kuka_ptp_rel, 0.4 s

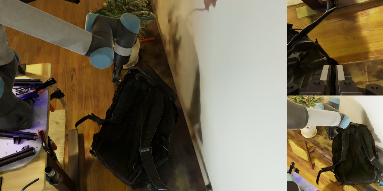R joints -185 -73 109 -108 -98 -171, 466 60 559, -33 -11 -94, 19 96 -18, 6. Camera 469 -583 1333, 11 56 -82, 98 -20 0

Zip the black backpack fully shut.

PTP_REL {A1 -4.06, A2 -0.98, A3 -0.72, A4 1.44, A5 7.95, A6 1.01}
GRIP(0.3)
